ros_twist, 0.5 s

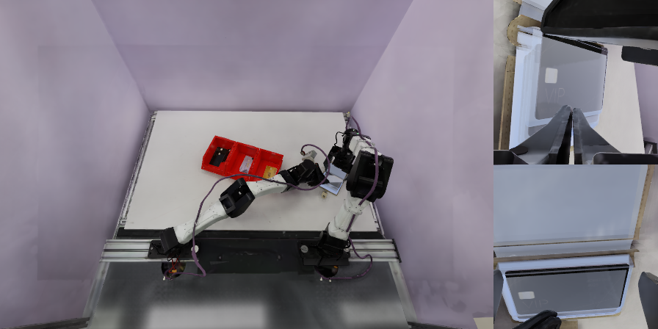R 344 -422 38, 9 -15 -98, -56 -82 8, 88. L 308 -367 30, 35 -85 -39, -23 -48 85, 0. Camera -169 13 969, 52 0 -86, 0 -100 0

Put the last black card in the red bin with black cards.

right_twist: {linear: {x: -0.001, y: 0.000, z: -0.004}, angular: {x: 0.00, y: 0.00, z: 0.00}}
right_gripper: {position: 0.088}
left_twist: {linear: {x: 0.000, y: 0.000, z: 0.000}, angular: {x: 0.00, y: 0.00, z: 0.00}}
left_gripper: {position: 0.000}
